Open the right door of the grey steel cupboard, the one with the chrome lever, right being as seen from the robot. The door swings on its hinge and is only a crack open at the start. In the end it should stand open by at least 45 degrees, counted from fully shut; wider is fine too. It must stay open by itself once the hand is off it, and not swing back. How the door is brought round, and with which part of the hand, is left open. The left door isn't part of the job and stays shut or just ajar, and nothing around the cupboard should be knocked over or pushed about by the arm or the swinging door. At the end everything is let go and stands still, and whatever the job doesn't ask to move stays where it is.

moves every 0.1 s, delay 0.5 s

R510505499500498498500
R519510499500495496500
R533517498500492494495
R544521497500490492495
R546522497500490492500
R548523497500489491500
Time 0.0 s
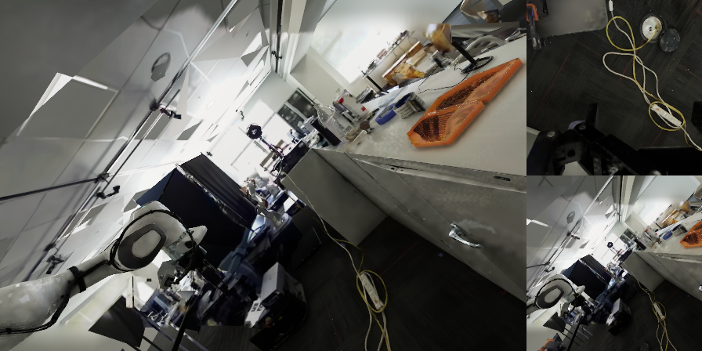C505 R396548408479597515452477585088e348469296

R549523498500488491500
R550523497500488490500
R540518498500490492500
R540519497500490492493
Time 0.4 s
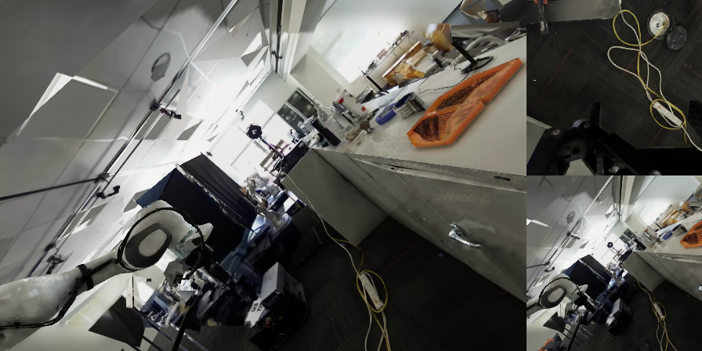C505 R403552407483598513446479582082e350467298

R543519497500489492493
R548522496500488491494
R540518497500490492500
R540519497499490492500
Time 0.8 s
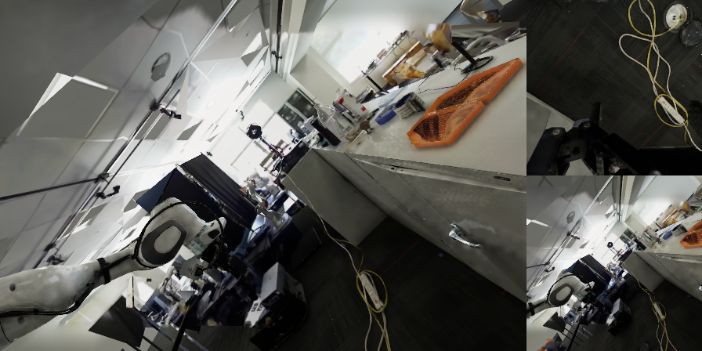C505 R416559407490599512436484575082e354465304

R542520497499489491500
R547521497500488491500
R540518497500491493500
R541519497500490492493
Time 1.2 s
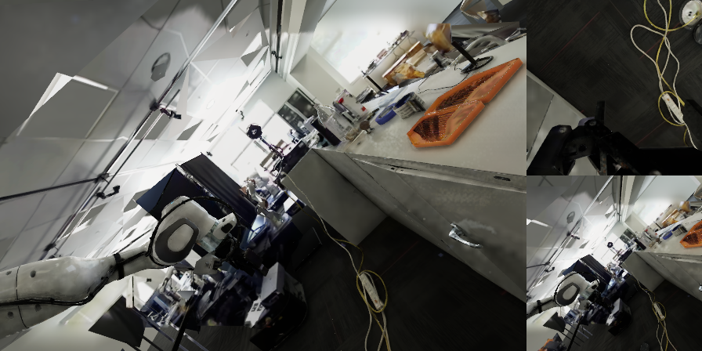C505 R426565406495599512428489569075e359463308

R543520497500489491492
R547521498500488490494
R539518497499490492500
R541519497499490492500
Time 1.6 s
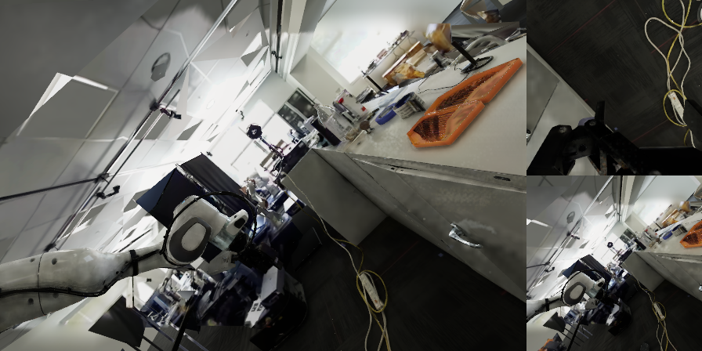C505 R437571406501599511422494562075e364462313

R544519499499489492500
R549521499500488491500
R542516500500490492500
R543518501499490492493
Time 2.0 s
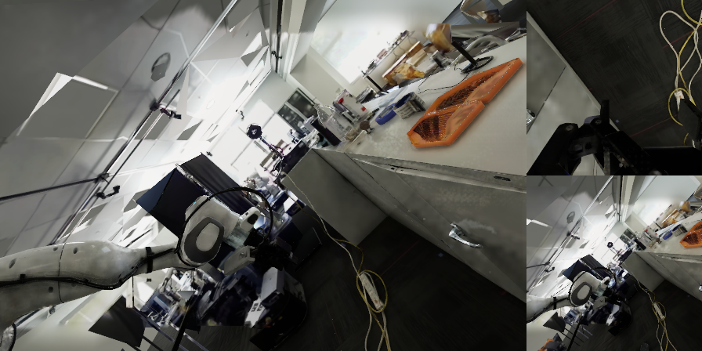C505 R447577406508599512416500554068e369461318

R545519502499489491493
R550521502499488491494
R543517501500490493500
R544519501500490492500
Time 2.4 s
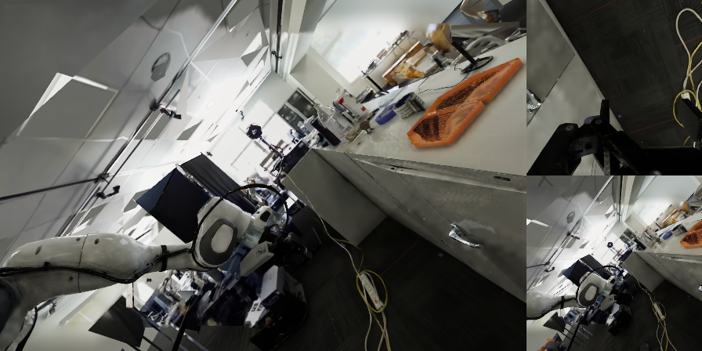C505 R456582405513598513412505547068e375461323

R547519502500489491500
R550522502499488490500
R542518501499490492500
R543520502499490492493
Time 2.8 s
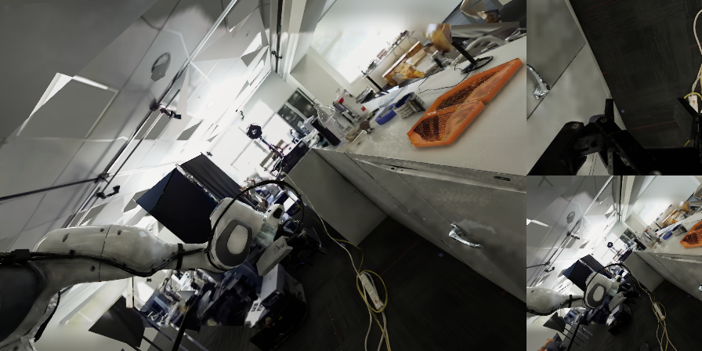C505 R467589404519597514408513538061e383463329

R546521503500489491493
R550523503500487490494
R543519502499489492500
R544521502499489492500
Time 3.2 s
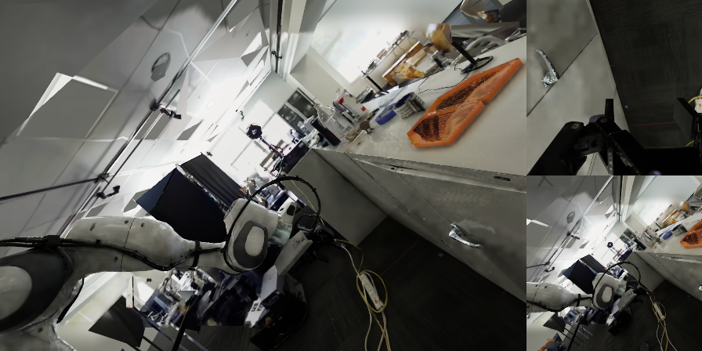C505 R476595404524596516407518531061e391465334

R545521503500489491500
R549523504500488490500
R541520503500490492500
R542522504500489491493
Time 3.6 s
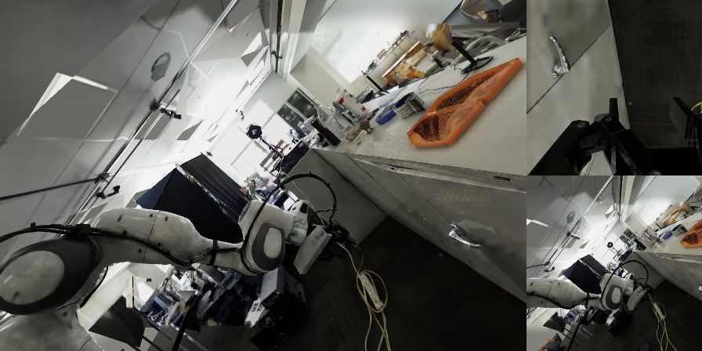C505 R488602404530594518406526521054e401469339

R544523505500488491493
R548525506500487490494
R541521506500490492500
R541523507501493494500
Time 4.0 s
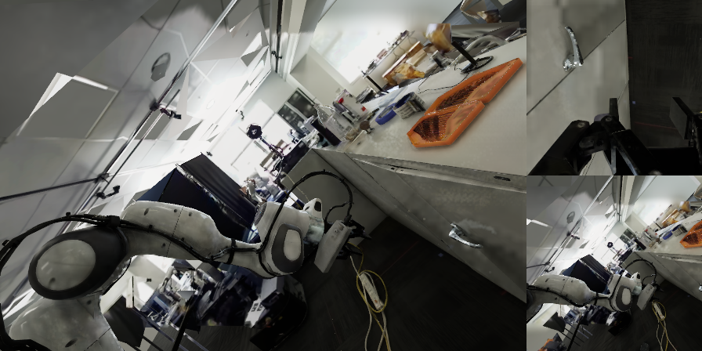C505 R498609404534592521406532512054e410475343

R541524509501494495500
R545526510501495496500
R539521509502496496500
R540524509502497497500
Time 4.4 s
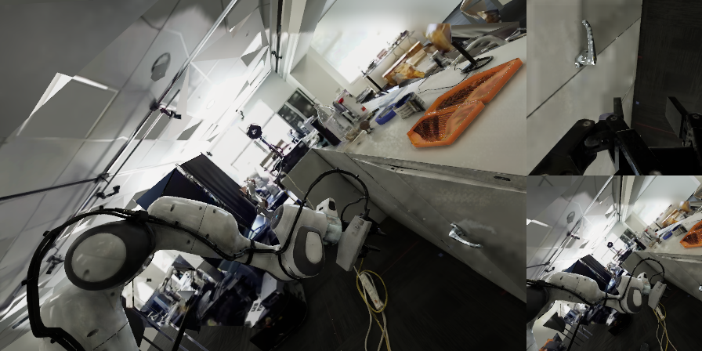C505 R508616404538589524408539503046e419482346

R540527510502497497500
R542529511501497497500
R537525510501497498500
R533524510501497498500
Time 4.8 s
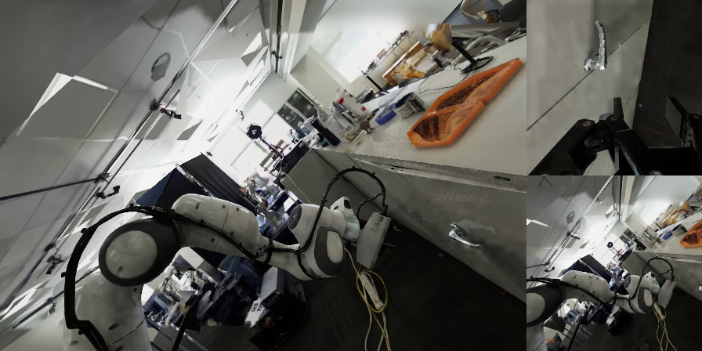C505 R517623405540588525409541499046e427490348

R529521510
R525518508
R522516508
R520513507
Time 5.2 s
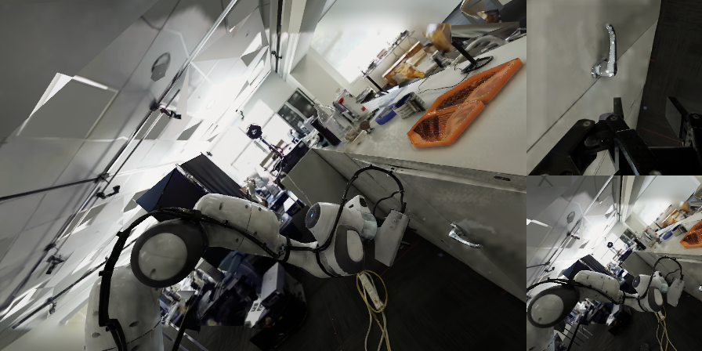C505 R526631406541588525409542499046e434499349

R518510506
R516508505
R515507504
R514506504
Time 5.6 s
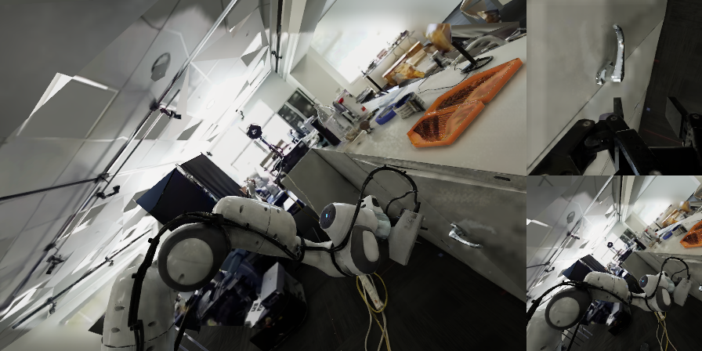C505 R531638408541587526410543499046e439507349

R514506504
R512504503
R510502502
R508500502
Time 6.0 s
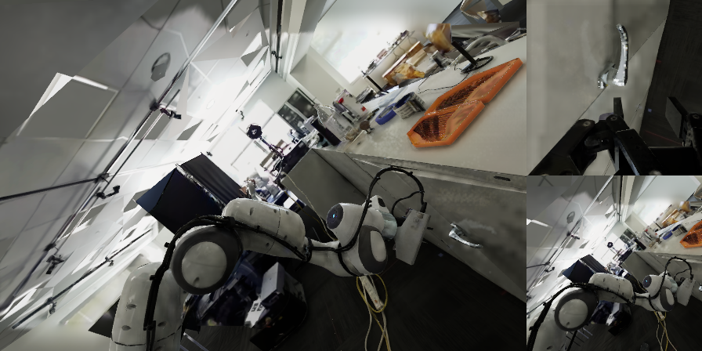C505 R534642409541587526410543499046e441512350

R507499502
R506498501
R504499500
hold
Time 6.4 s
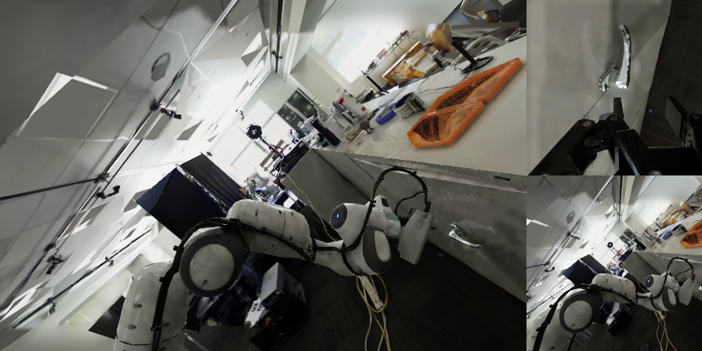C505 R536644410541587526410543499046e442514350

hold
hold
hold
hold
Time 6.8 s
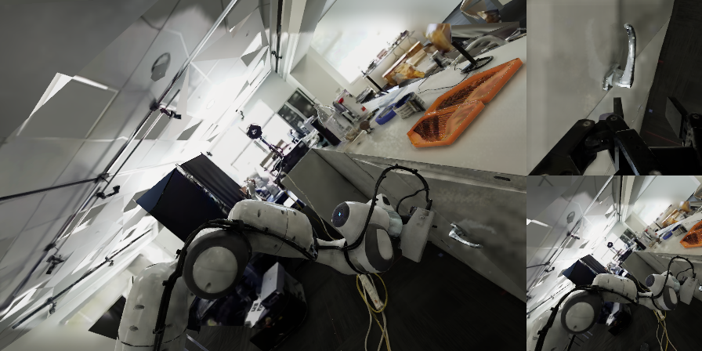C505 R538644410541587527410544497046e443515349

hold
hold
R505511497500501500494
R510522493500501500494
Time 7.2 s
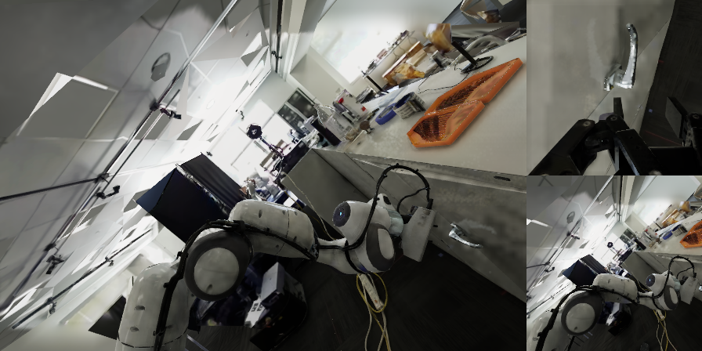C505 R538644410541587527410544497046e444516349

R516534493500501500487
R521543494500500500492
R523543497500500499493
R525543504
R524540508
R523536511
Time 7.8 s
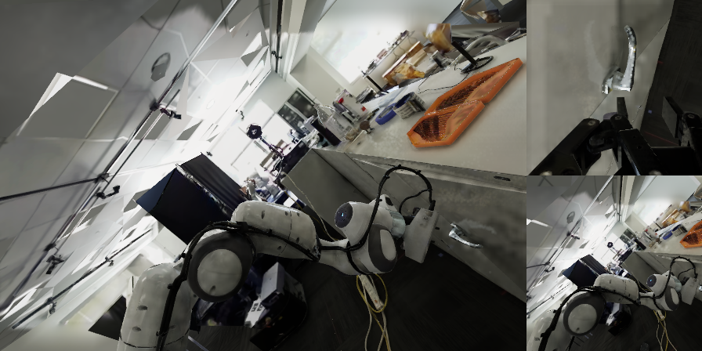C505 R539647409541587527410543497039e444518349

R521530511
R519524510
R516519508
R514516507
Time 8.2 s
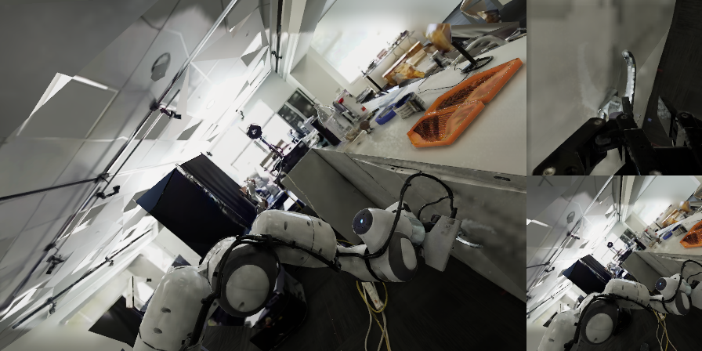C505 R543658407541588526410543497031e447529348

R511513507
R510511507
R508510506
R508510506
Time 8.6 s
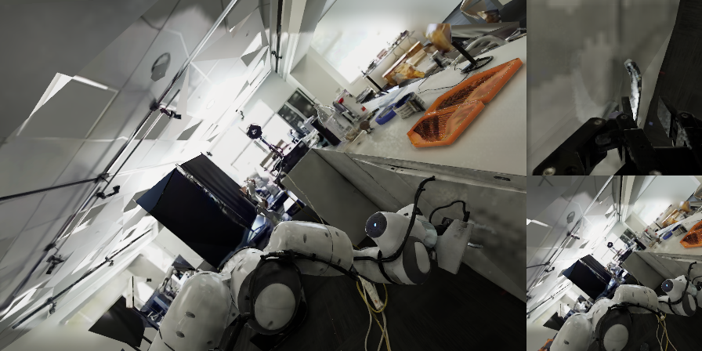C505 R547667409541588526410543497031e449541349

R507510506
R505507505
R504505505501500500468
R503503504501499500468
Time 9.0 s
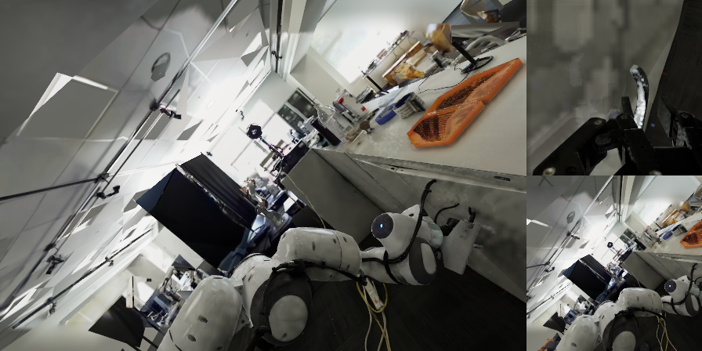C505 R550672410541587526410543497031e448548349

R502501504501499500471
R501501503501499500480
R500501503501500500487
R500501503500500499487
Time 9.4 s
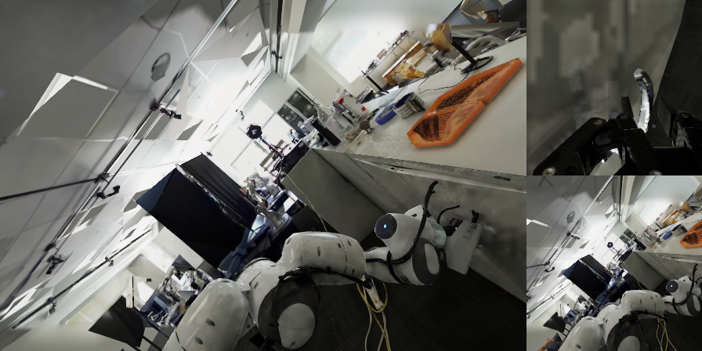C505 R552674411541587526410543497030e448552348

R500501503500499499487
R499501503
R499501503
R499501503
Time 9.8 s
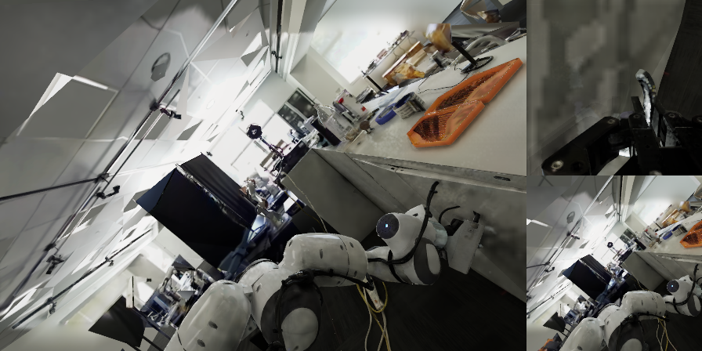C505 R552674411541587527410543498013e448553348

R499501503
R499501503
R498501503
R498501503
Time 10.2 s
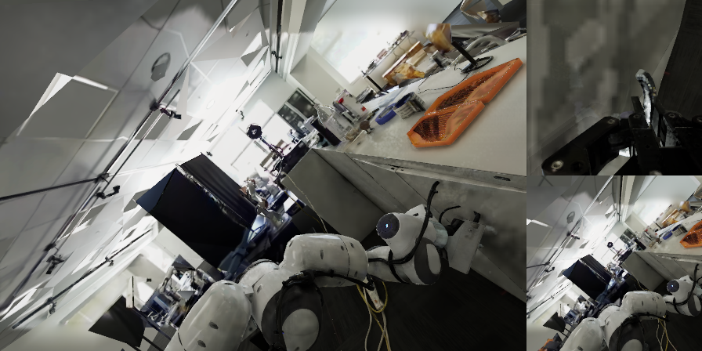C505 R553674411541587527410543498013e448554348

R498501503
R498501503
R498501503
R498501503
R498501503
R498501503
R498501503
R498501503
R498501503
R498501503
R492501502500498500490
R487501502500496500490
R474501500500492500490
R462501498500489500490
R448501494500486502490
R437501490499484504490
R437500489499484505490
R433500485498484505490
R431500482498483505490
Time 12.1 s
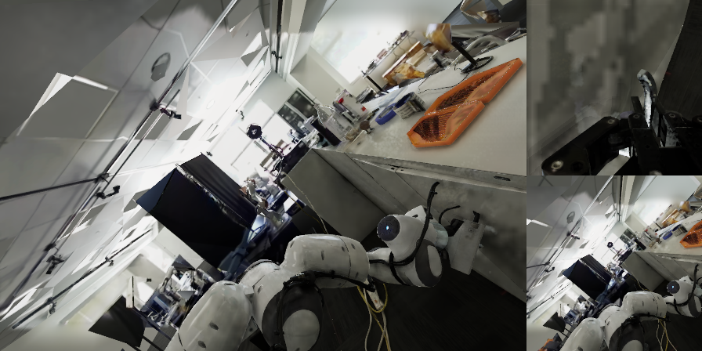C505 R552674411543586528411546495014e448553347

R435500481498485505490
R435500478498484505490
R434500474498484505490
R439500475497485505490
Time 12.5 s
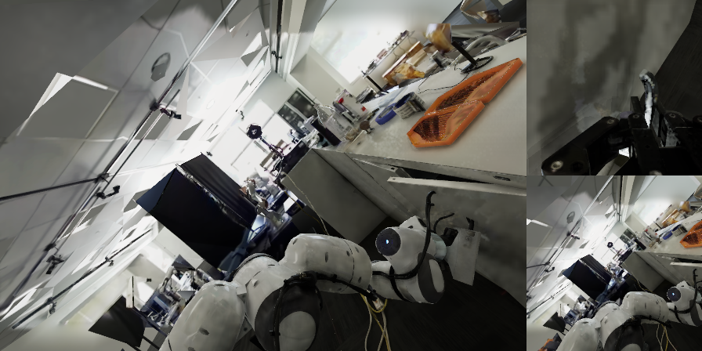C505 R543674410540585535414548483014e451548343

R438500471497484505490
R438499468497484505490
R442499468497485505490
R442499464497485505490
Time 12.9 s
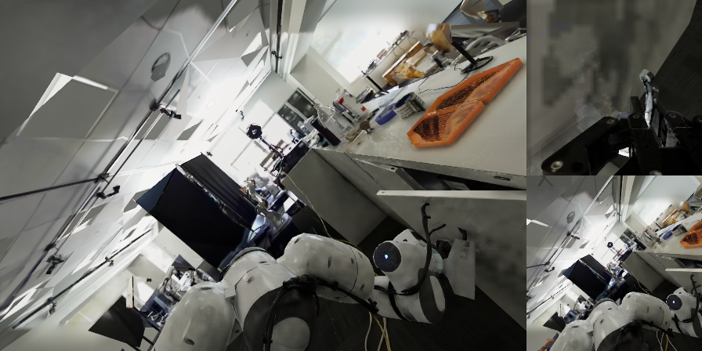C505 R530674407535584540417548471014e452542336

R443499461497485505490
R447499463497486504490
R448499459497486504490
R450499458496486504490
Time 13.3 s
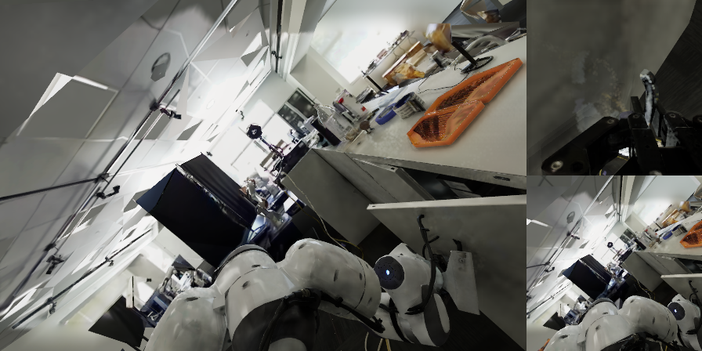C505 R520674402530585544422548460014e453539329

R453499459496487504490
R463499466496491504490
R467499468496492505490
R471499470496493505490
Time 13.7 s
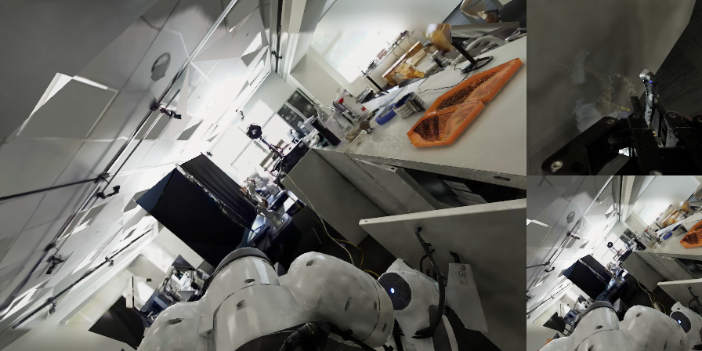C505 R507675394522585549430548447014e454536317

R473498471496494504490
R476498473497495504490
R479498476497496503490
R481498478498497504490
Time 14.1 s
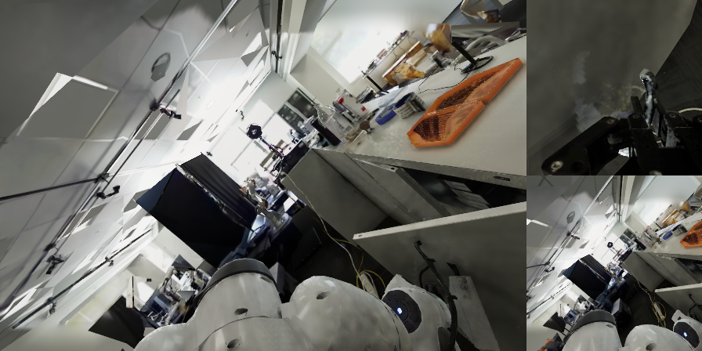C505 R499675387516585551437549439014e453536306

R482498479498497503490
R483498480498497503490e492493478
R483498480498498503490
R485498482498498503490
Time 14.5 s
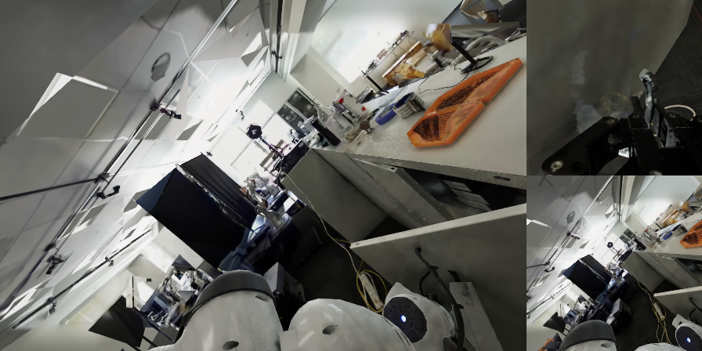C505 R494675383512585551441547435014e451535299

R487498484498499503490
R488498486498500503490
R489498488498501503490
R490498488498501503490
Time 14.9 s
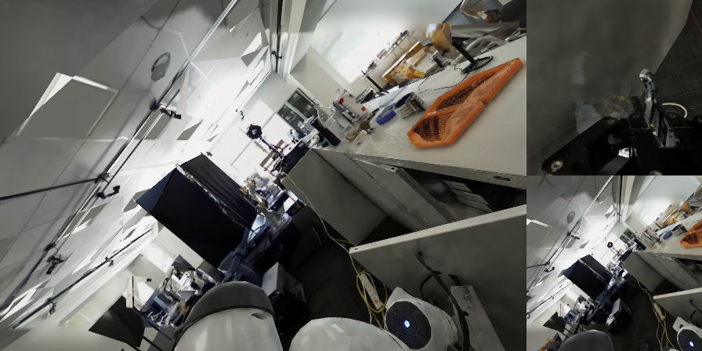C505 R492675379510586551444547432014e450536294

R490498488498501503490
R490498488498501503490
R490498489498501503490
R492498492
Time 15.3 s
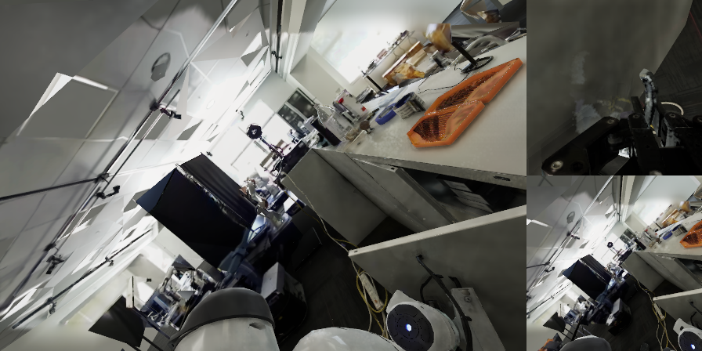C505 R491675378509586551445547431014e449536291

R495498496
R498497500
R500497503
R501497504
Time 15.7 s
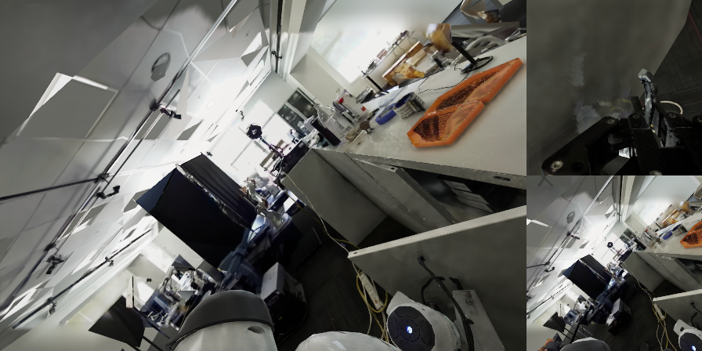C505 R490675377508586551444546431014e449535290

R501497504
R501497504
R501497504
R501497504
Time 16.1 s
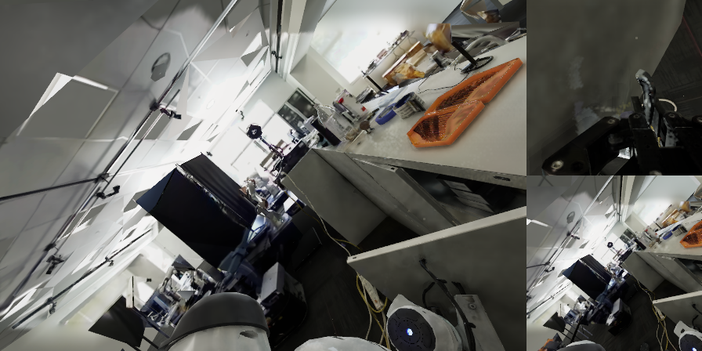C505 R488675374506587549443543430013e448534289

R501497504
R501497504
R501498504
R501498504
R501498503501501500514
R500498503501501500514
R500498503501501500514
R500502499500500500507
R502505494
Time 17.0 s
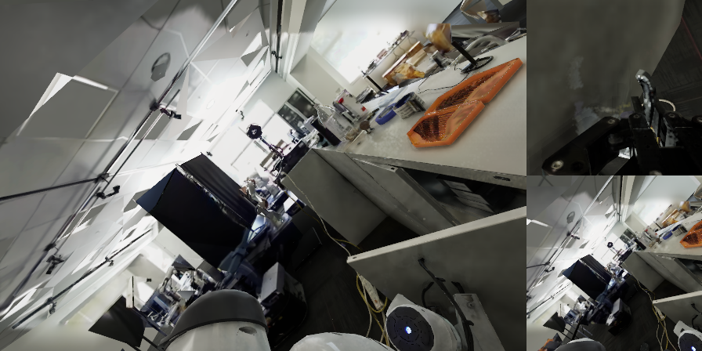C505 R488675374506587548443543430013e448533290

R503506492
R503506492
R502506492
R502505494
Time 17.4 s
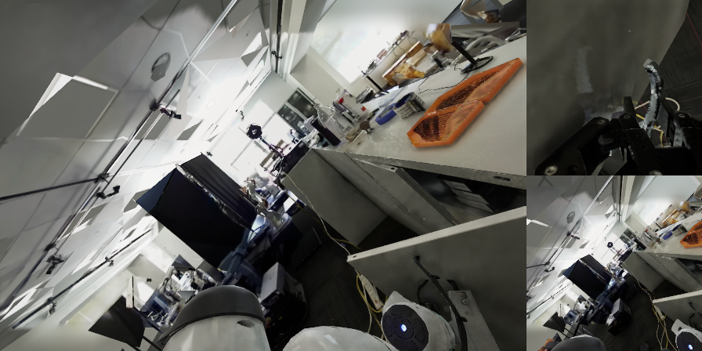C505 R488673377507586550444545431027e448533291

R502504497
R501503499
R500495497
R498488494
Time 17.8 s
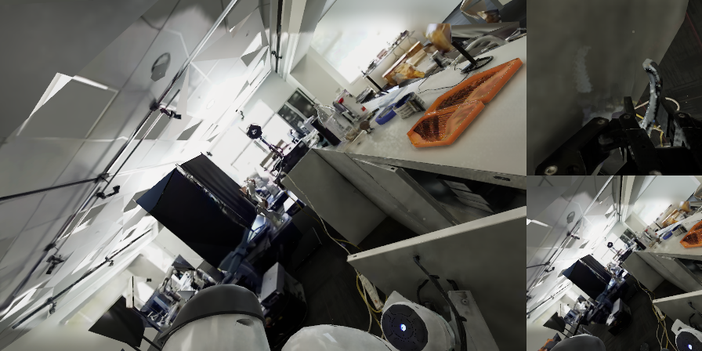C505 R488673377507586550443544431027e448533291

R496473486500499500510
R493460478499499501510
R489450472497499503540
R485445467495498504533
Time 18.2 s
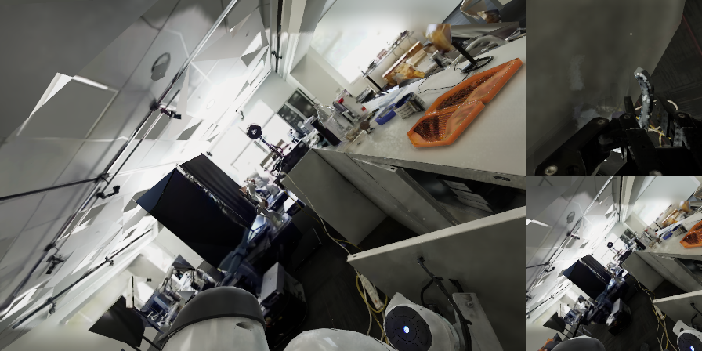C505 R488674375507587549442544431027e448532290

R483451470494498505540
R482459476495498505540
R483473486496498503531
R486483495498497502522
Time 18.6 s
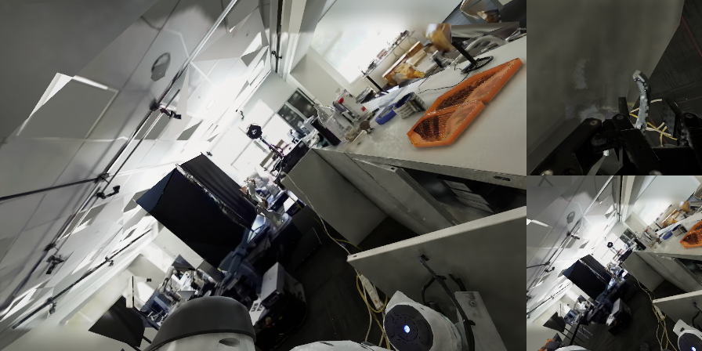C505 R490669371507587549441543431038e445529285

R488491500499498501513
R491493502
R494494502
R495494501
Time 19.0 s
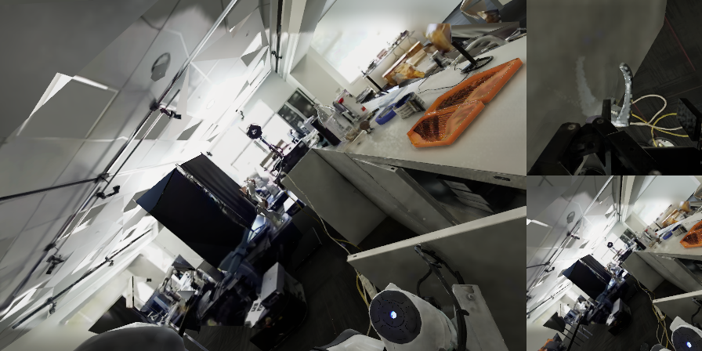C505 R489657362504589545440538430070e437519275

R497494500
R498495500
R499496499
R500498500
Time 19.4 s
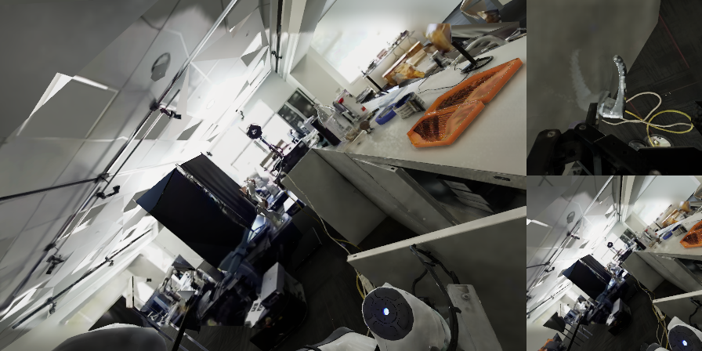C505 R486655361503590544440536429087e436517275

hold
hold
hold
hold
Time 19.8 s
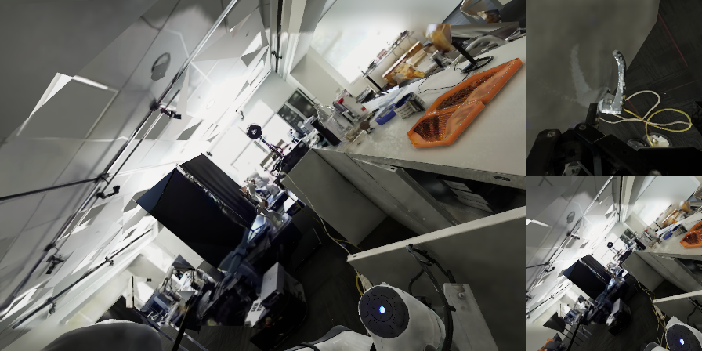C505 R485654362502590543440536428087e435515275

hold
hold
hold
hold
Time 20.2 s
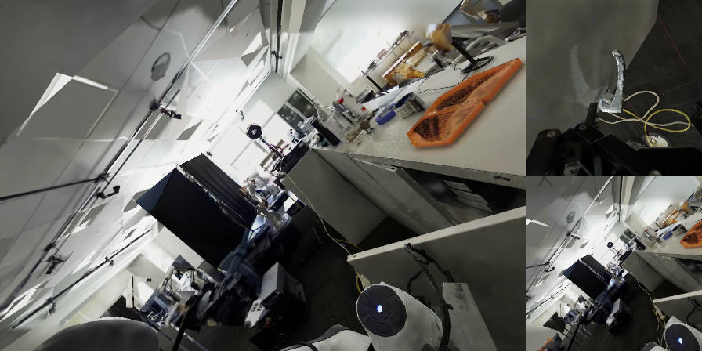C505 R485653361502590543441536428087e435514275

hold
hold
hold
hold
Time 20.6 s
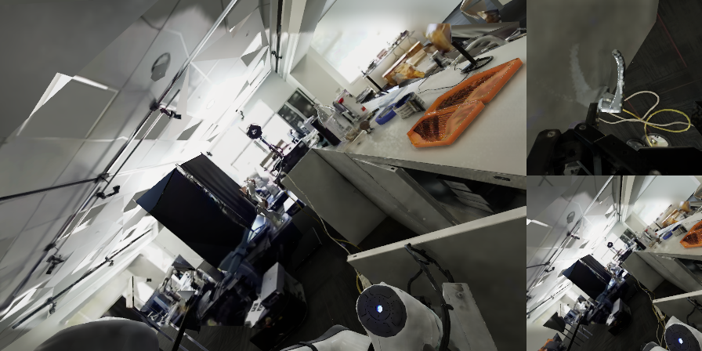C505 R485653361502590543441536428087e435514275

hold
hold
hold
hold
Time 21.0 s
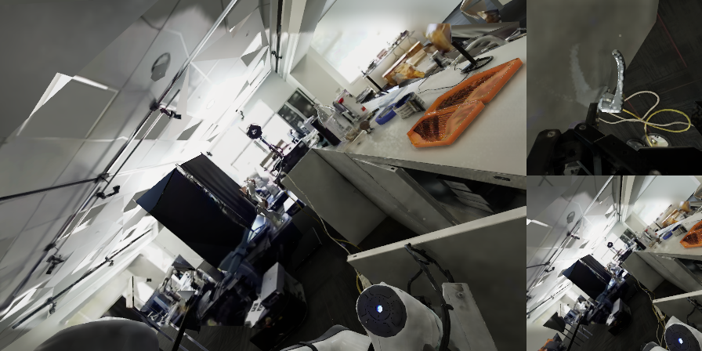C505 R485653361502590543441536428087e435514275

done
